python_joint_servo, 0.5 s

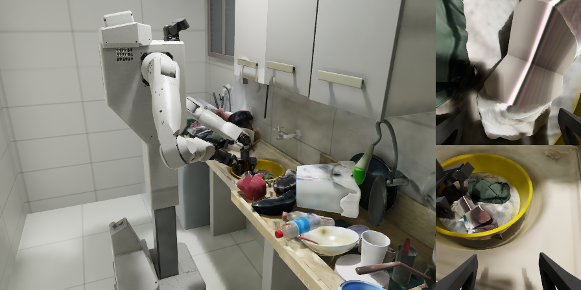R joints 18 -58 40 126 -45 -8 -40, 365 -189 102, 82 18 -54, 24 -97 4, 58. L joints 41 23 -75 -62 6 29 52, 538 13 -85, -11 -35 -93, -99 -8 15, 88. Torso joints -87. Base. Head 0 57. Camera -327 -1676 799, 35 87 -34, 93 -37 0
right.servo_j([0.318, -1.006, 0.691, 2.194, -0.788, -0.147, -0.691])
right.gripper.move(0.058)
left.servo_j([0.708, 0.407, -1.310, -1.077, 0.108, 0.512, 0.902])
left.gripper.move(0.088)
torso.move(-0.087)
base.move(0.000, 0.000, 0.000)
head.move(0.000, 1.003)

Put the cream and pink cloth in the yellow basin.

left.servo_j([0.739, 0.594, -1.261, -1.439, 0.114, 0.688, 0.908])
left.gripper.move(0.090)
